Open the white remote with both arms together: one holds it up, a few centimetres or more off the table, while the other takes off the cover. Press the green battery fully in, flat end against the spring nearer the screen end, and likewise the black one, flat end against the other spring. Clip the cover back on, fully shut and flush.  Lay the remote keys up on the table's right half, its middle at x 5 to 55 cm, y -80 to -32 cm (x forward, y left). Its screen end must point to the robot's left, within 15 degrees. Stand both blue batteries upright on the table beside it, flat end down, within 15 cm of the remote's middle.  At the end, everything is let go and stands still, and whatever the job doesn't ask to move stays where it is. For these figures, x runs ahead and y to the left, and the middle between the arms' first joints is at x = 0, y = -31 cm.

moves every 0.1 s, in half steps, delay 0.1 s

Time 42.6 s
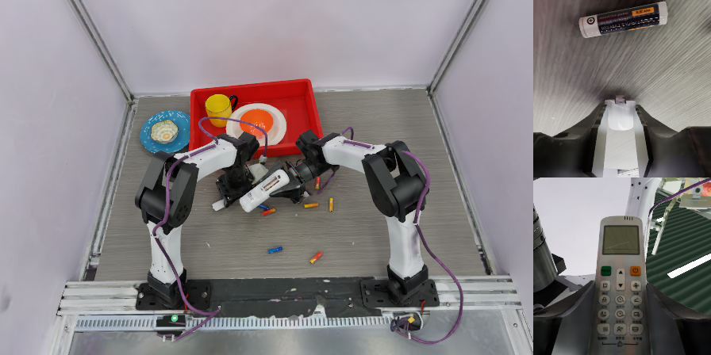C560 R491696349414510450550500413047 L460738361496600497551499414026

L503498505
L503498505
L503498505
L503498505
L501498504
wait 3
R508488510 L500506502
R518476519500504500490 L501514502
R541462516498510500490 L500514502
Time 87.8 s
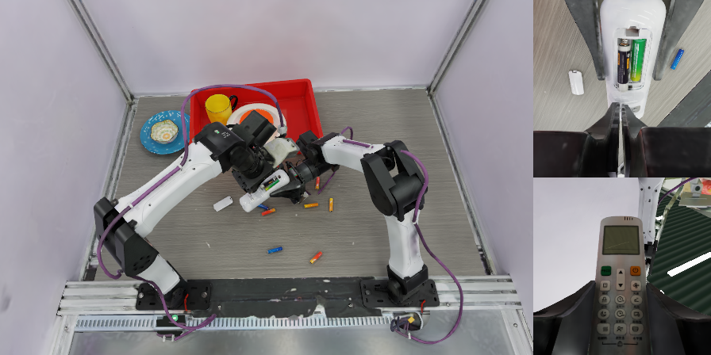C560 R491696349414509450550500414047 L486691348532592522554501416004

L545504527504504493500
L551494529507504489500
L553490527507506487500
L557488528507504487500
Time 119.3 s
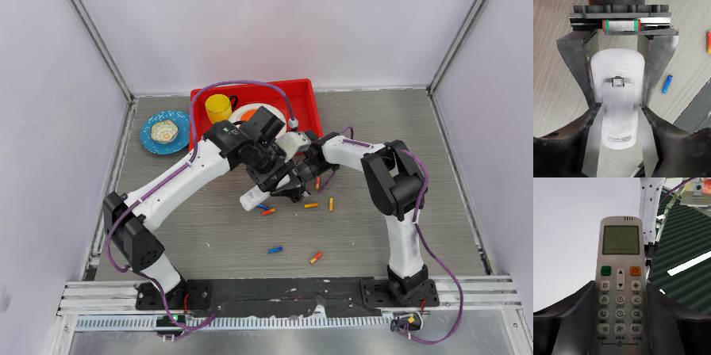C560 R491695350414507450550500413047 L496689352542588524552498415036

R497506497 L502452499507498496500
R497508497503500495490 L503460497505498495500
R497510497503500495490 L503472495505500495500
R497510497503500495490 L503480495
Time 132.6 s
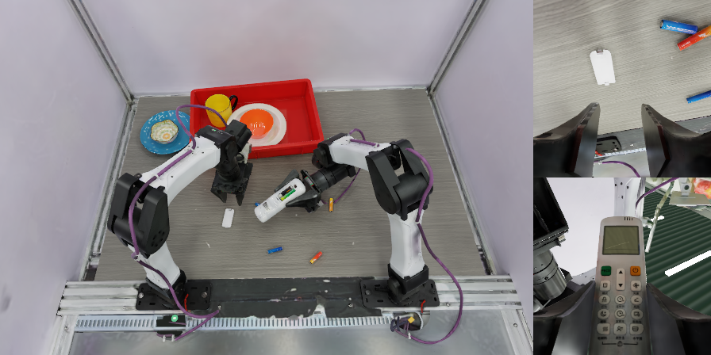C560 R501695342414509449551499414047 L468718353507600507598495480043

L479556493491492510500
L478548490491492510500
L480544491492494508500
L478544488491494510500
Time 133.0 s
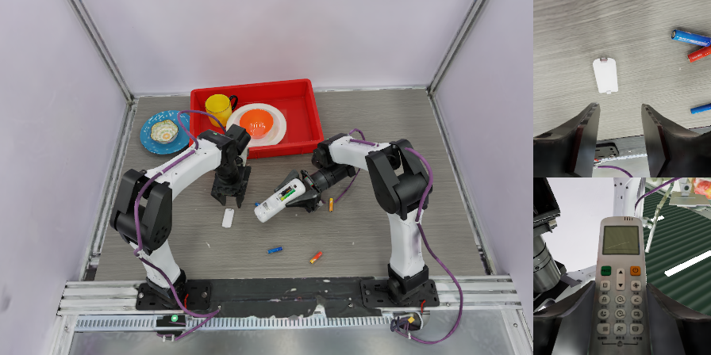C560 R501696342414510449551499414047 L467723353505600506599496484043

L479544487491494510500
L479544487491494510500
L479538487492496508500
L479532487492496508500
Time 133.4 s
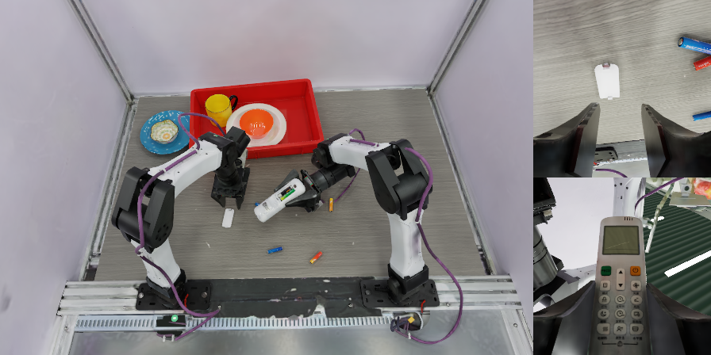C560 R501696342414510450551499414047 L466726353504600505599496486043

L481526485492498508500
L483524484492498508500
L483524484492500508500
L483526484492500508500
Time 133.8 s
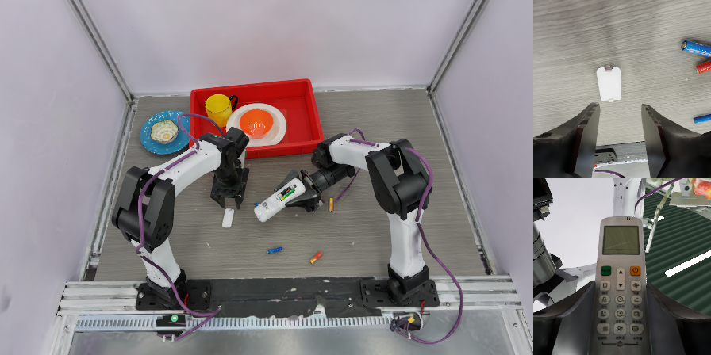C560 R501696342414510450551499414047 L466727354504600505599496487043

L485522484492500508500
L490514491495500505500
L495504497
hold
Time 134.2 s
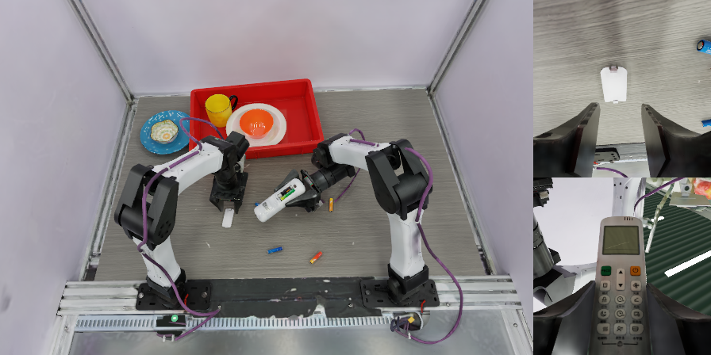C560 R501696342414510450551499414047 L464730352501600501599499487043

hold
hold
hold
R498496524500506500490 L500498500502500500540
R496492549500510500490 L500498500502500500540
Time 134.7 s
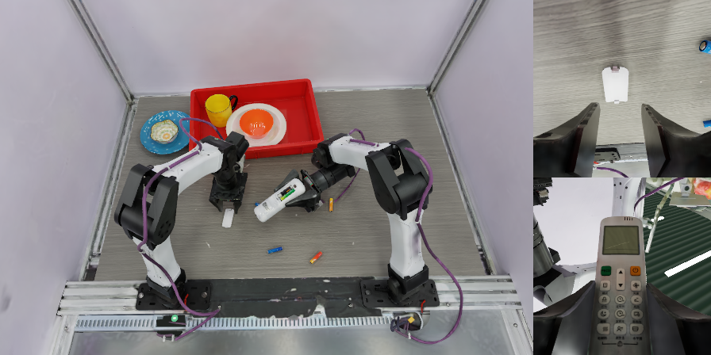C560 R501696342414510450551499414047 L464730352501600501599499487049

R500490574502516500490 L500498500502500500528
R508486595503522503490 L501496502
R512492596502524500490 L503496503
R516494596498524500490 L503496503
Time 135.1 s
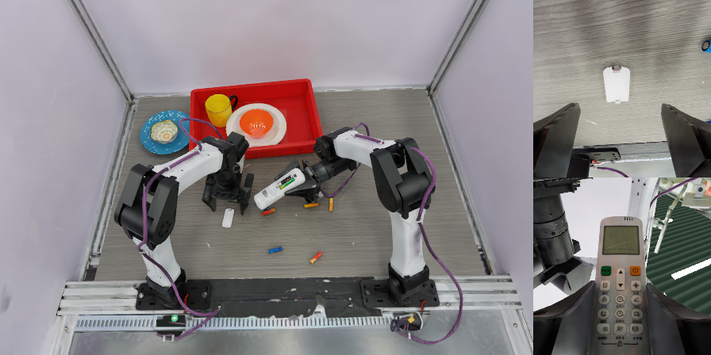C560 R501694351411510456544500410047 L463730351500600501599500487083

R517492599500524502490 L503496503
R516488595501522502490 L504496501
R519488597503522503490 L504496501
R521488600503522503490 L502496500
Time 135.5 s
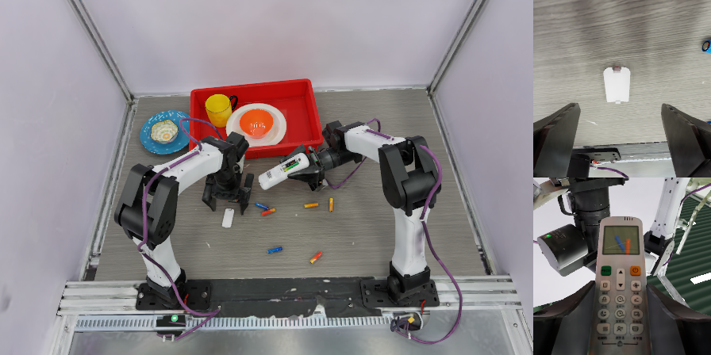C560 R504694365406511467533498406047 L463730352500600501599500487083

R522490596505520505490 L501496502
R519500589503518505490 L500496500500502502500
R516510576501514504490 L500498500501506504500
R513512565501512502490 L500498500501508506500
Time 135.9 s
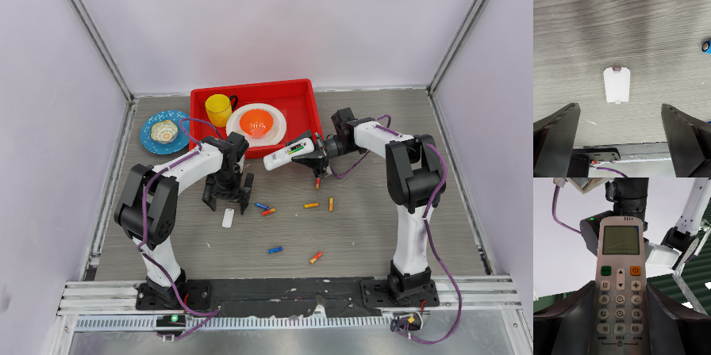C560 R508693377403511477523498403047 L463730352500600501599500488083

R511510554503510503490 L502498500501508506500
R511504548505508503490 L504498499499510504500
R508504541505506503490 L504498501499508504500
R506504532505504503490 L502498500499508504500
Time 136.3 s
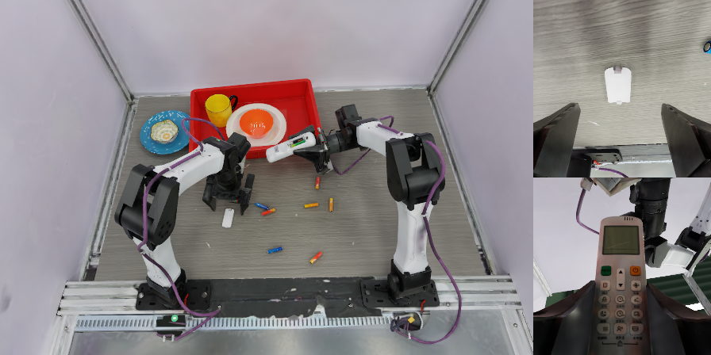C560 R510695384402510482518497402047 L463731352498600502599502486083

R503504521505502503490 L502498499497518512500
R503500515505502503490 L501500494497526520500
R503498513505502503490 L500502492496534526500
R503500511 L493510486492536531500
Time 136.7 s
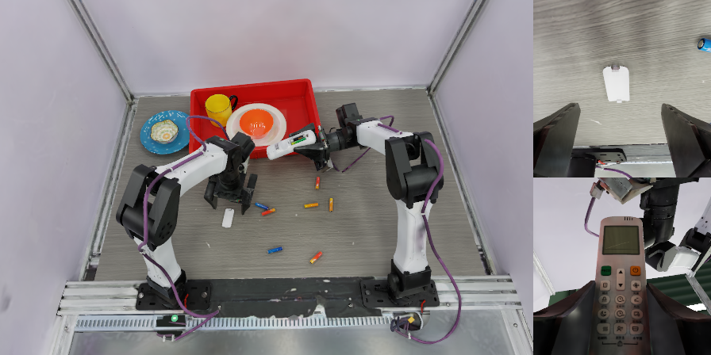C560 R510696386402510483517497402047 L464729352494600505598506480083

R504502507 L487512485491538535500
R503502505 L487510486491538535500
R503504503 L486508488493538537500
R502504499 L486506490493538537500
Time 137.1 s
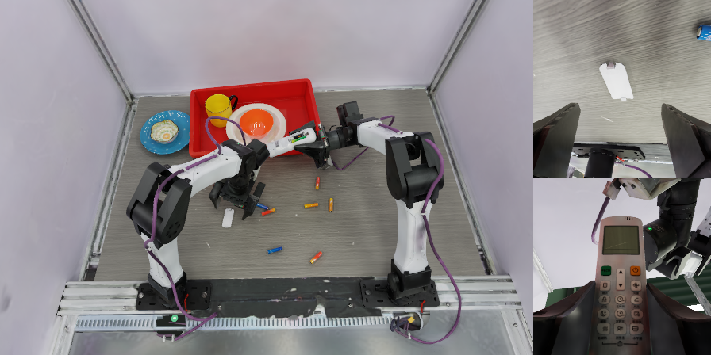C560 R510695387402510484516500401047 L465730350482598506591519464083

R501506496 L483504494482572531500
R501506496 L483504496467604525500
R500504498 L484502498456632520500
L486504499450646519500
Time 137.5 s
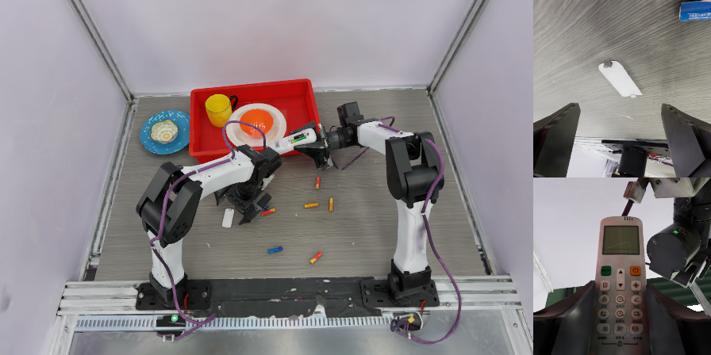C560 R510696387402510484516500401047 L465730349473596508572525435083

L486506499446654520500
L483510496443658521500
R500496498 L483510496455616516500
R500496498 L486504497470576511500
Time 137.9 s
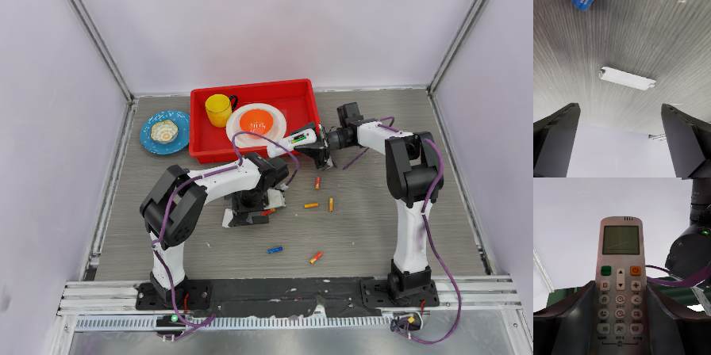C560 R510696387402510484516499401047 L463731348471595506504507400083

L492500500484540504500
L493498496491522504500
L491500494493514504500
L492502492493508504500
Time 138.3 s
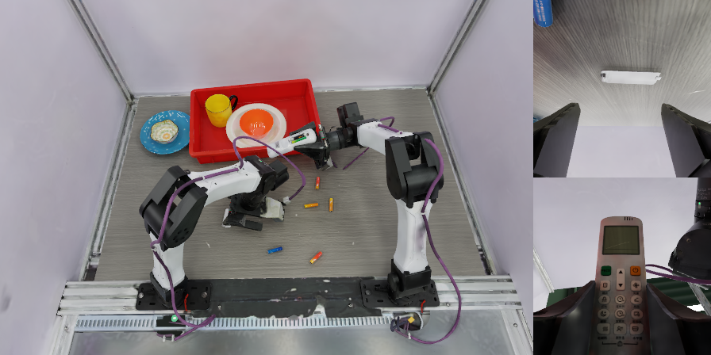C560 R510696387402510484516499401047 L463731350471596506490503401083

L492502492495506503500
L494500492
L495500495
hold
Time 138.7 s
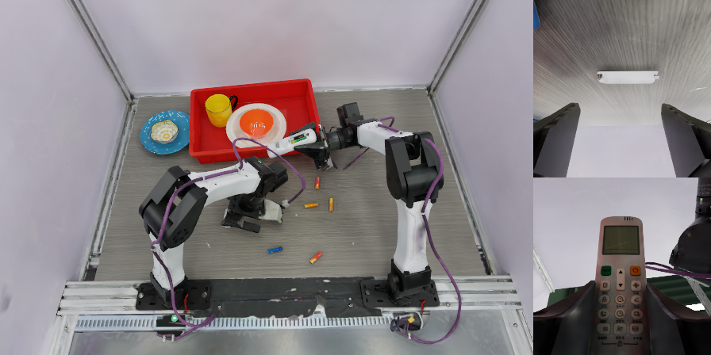C560 R510696387402509484516499401047 L462731349470595505487501401083

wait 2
L500512492
L499524485
L500534482500500500500
L504536491
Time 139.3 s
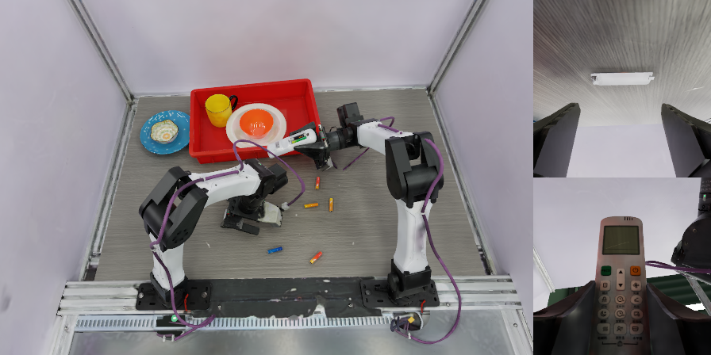C560 R510696387402509484516499401047 L461732347469595504485499401083

L510532502
L511528507503496495500
L508530508503496497500
L507534506
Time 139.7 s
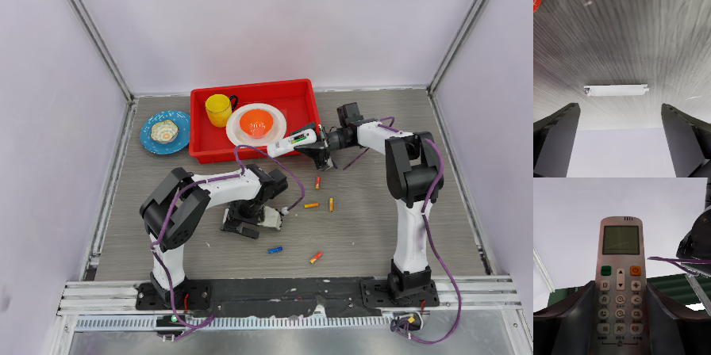C560 R510696387402509484516499401047 L462735346469595505484500401083

L505536505
L503536503
L501530502
L500524502
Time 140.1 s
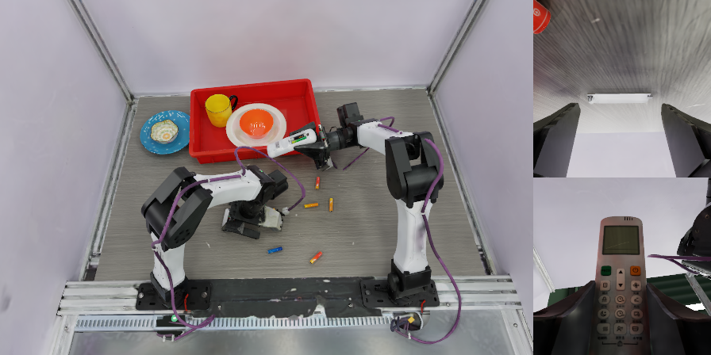C560 R510696387402509484516499401047 L462737347470595506484501401083

L500522502
L500522500
L500520500498496501483
L498516500498496501483
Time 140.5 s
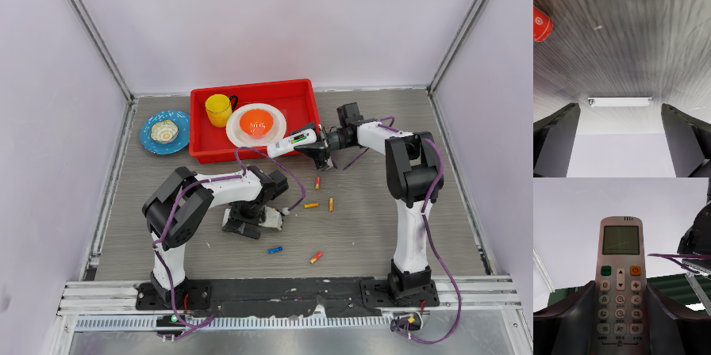C560 R510696387402509484516499401047 L462738347470595506484501401081

L500508500500496500487
hold
L502502499500498498494
L502502500500498498494
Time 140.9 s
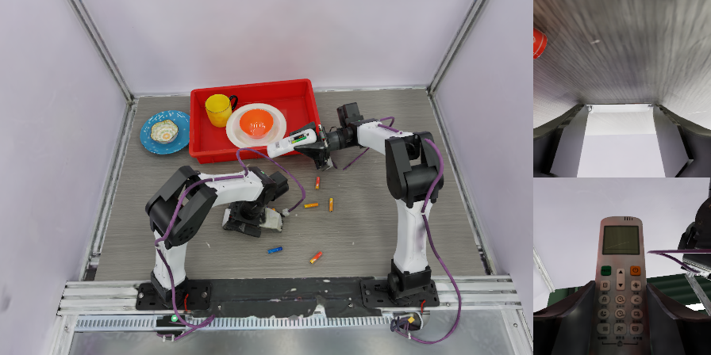C560 R510696387402509484516499401047 L462739347469595505484500401066

hold
hold
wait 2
L502502500500498498493
L502502500500498498493
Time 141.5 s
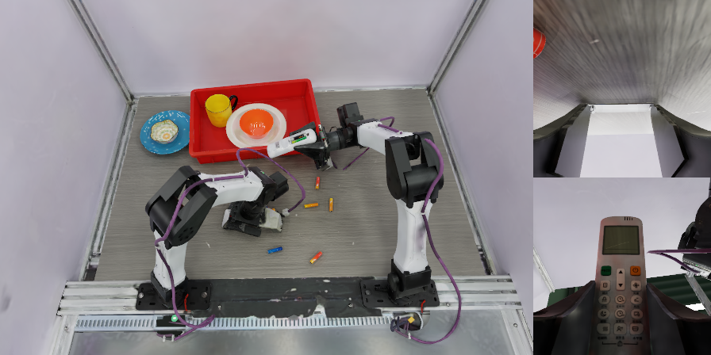C560 R510696387402509484516499401047 L462739347469595505485500401061

L502502500500500498494
L502500500500500498504
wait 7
L500486500
L500470500
L502468500499496485500
L506468501499494471500
L507468504498492458500
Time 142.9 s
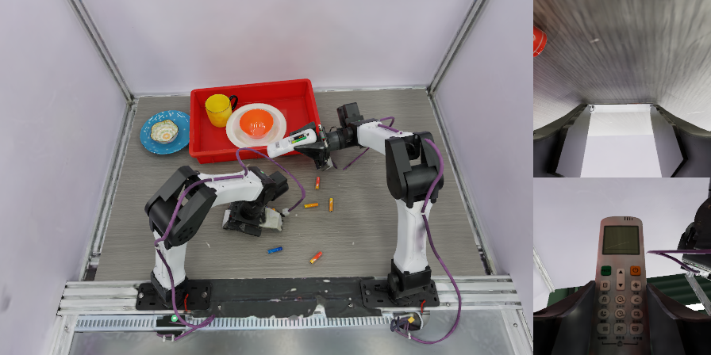C560 R510696387402509484516499401047 L463739347472596504486500401061

L508472502497492452500
L512478503496494450500
L516482500496496448500
L518482500497498446500
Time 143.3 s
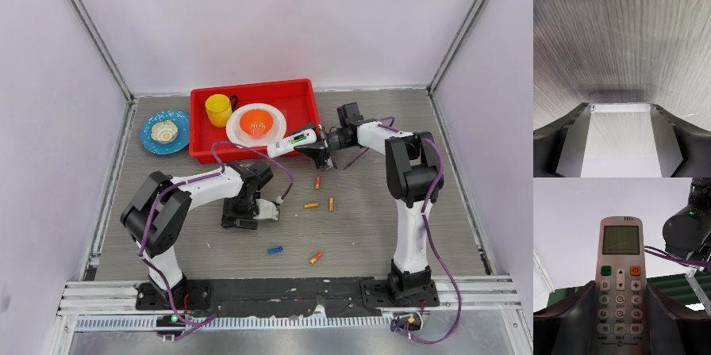C560 R510696387402509484516499401047 L462736347493600502496502400061

L522482503497500444500
L524480504497500444500
L527482507500500442500
L528482505502502443500
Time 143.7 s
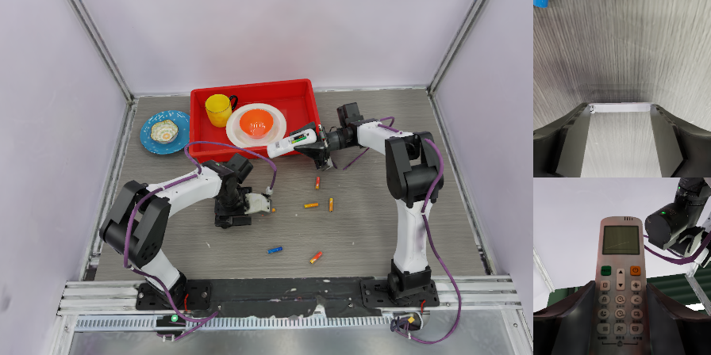C560 R510696387402509484516499401047 L462736346517599500503499400061

L528482503504502441500
L530480505506504440500
L531478508509504438500
L531478510511506439500
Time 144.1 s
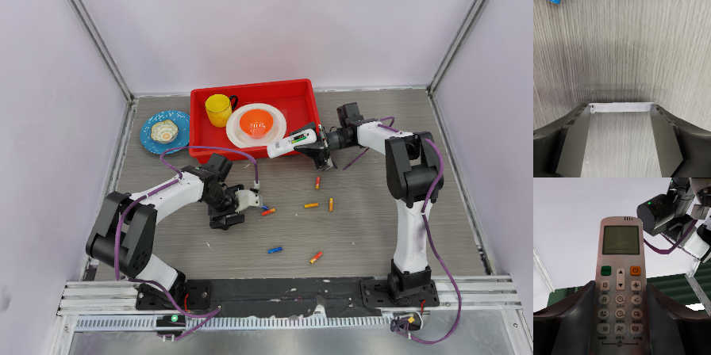C560 R510696387402509484516499401047 L462736346543590501508497400061

L533476510511506437500
L533474510513508437500
L533476510513508437500
L531476508513508437500
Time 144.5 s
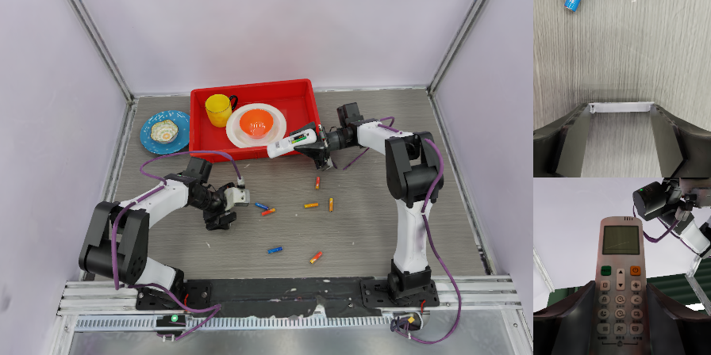C560 R510696387402509484516499401047 L463736346562578505511497401061

L530478505513506437500
L528478503513506437500
L526478502511506437500
L526478502511506439500
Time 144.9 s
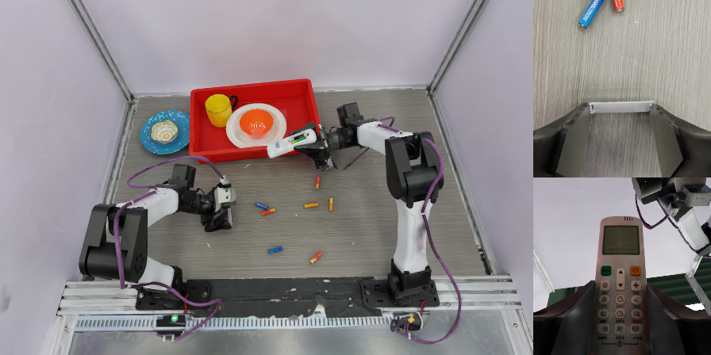C560 R510696387402509484516499401047 L464735347580559510513498401061

L522478501511504439500
L521480499511504439500
L516480500510502441500
L515480499511504455500
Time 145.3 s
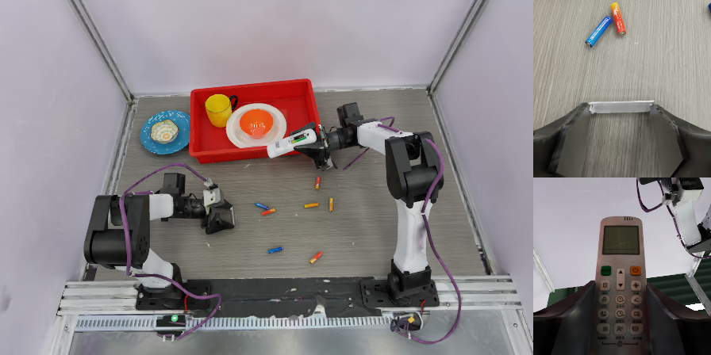C560 R510696387402509484516499401047 L466734347593534512514497401061

L512482501509504473500
L510482500506504485500
L508482502502504490500
L508484500500504490500
